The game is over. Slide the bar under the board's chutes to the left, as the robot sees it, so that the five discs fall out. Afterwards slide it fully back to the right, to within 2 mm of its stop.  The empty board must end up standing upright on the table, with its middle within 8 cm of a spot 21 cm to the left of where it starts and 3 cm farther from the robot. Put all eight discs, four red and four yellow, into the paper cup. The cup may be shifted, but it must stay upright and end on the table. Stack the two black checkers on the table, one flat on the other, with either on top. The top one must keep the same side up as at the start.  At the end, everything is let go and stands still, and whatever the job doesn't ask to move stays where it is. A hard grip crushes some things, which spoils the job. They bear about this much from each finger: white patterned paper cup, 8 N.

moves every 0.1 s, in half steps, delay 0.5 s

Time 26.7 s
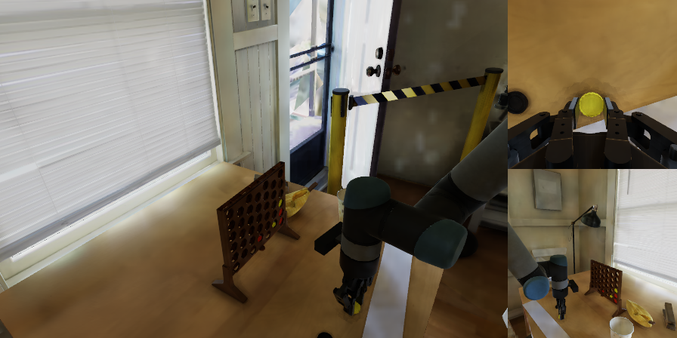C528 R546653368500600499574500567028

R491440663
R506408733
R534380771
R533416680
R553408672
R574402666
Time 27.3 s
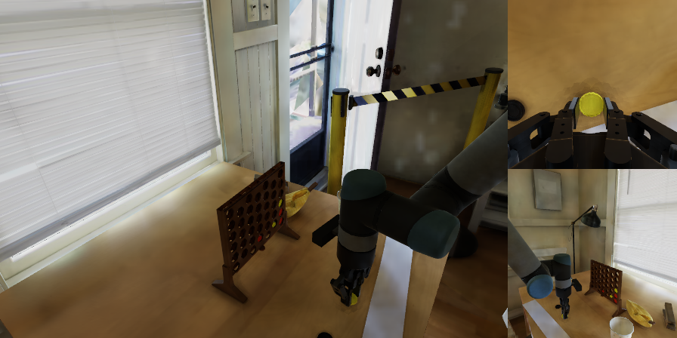C528 R546650377500600499574500567028

R596376696
R573418621
R536462553
R510494514
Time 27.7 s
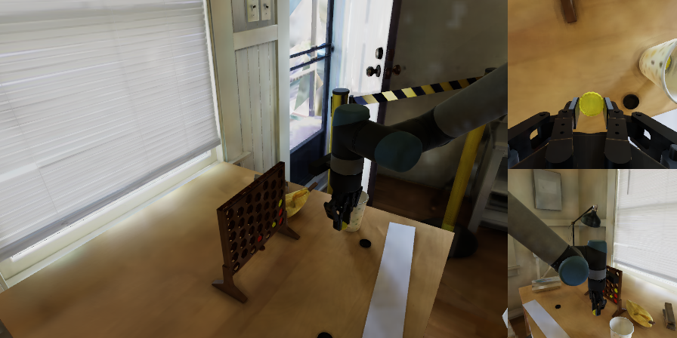C528 R550632416500600500574500567028

hold
hold
hold
R502514501
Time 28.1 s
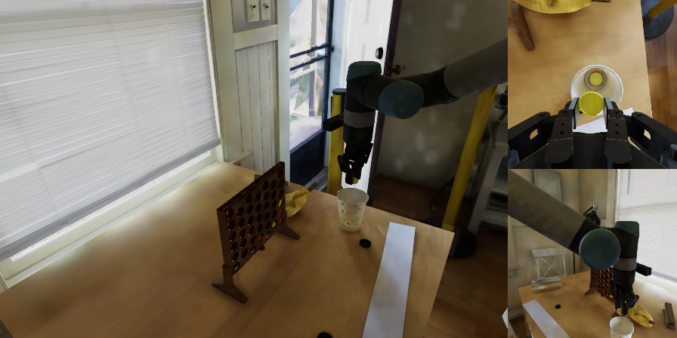C528 R563614443500600500574500567028

R502526501
R500536500
R500536500
R501536498
R501534498
R501536498
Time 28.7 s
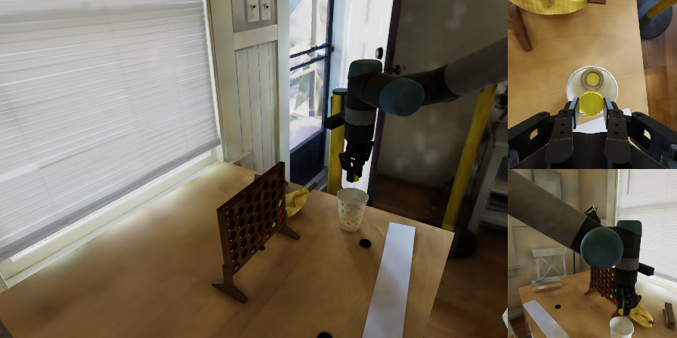C528 R564615444500600500574500567028

R501536498
R501538496
R501538496
R501538496
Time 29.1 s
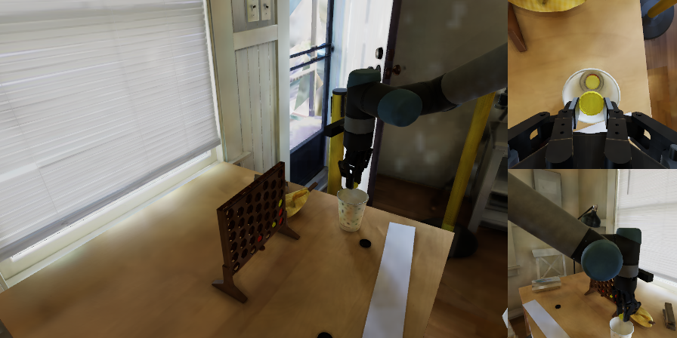C528 R564621444500600500574500567028

R501534498
R501528498
R501524498
R501518496500498500514
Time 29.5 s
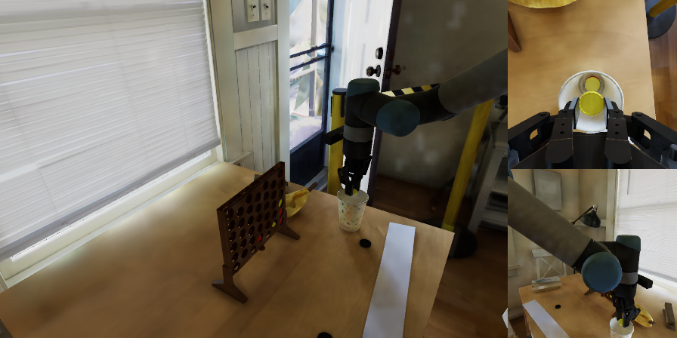C528 R564626444500600500574500567028

R501514496500498500507
R501506496500500500507
R501504496
R501490496
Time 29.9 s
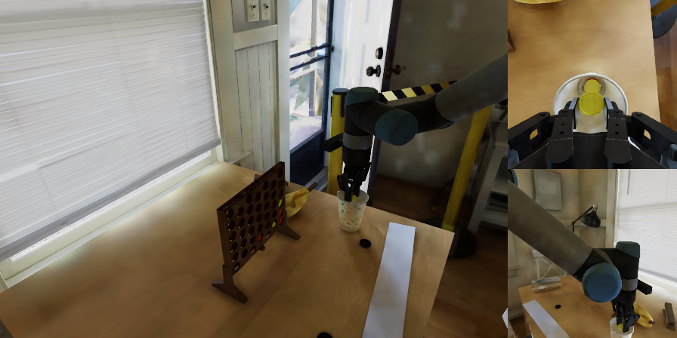C528 R563631444500600500574500567028

R501478498
R500466500
R500464500
R500462500
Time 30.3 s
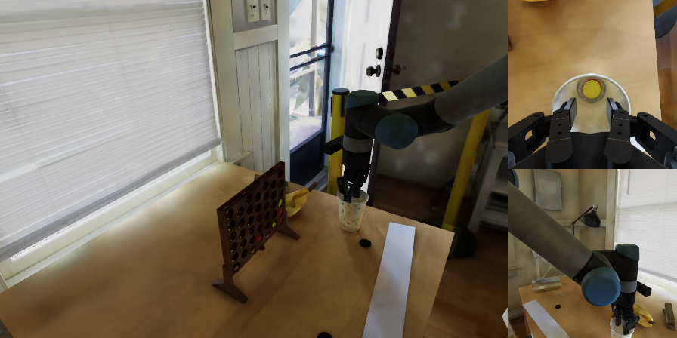C528 R564633444500600500574500567036

R499470502
R499470504
R499468504
R499460504
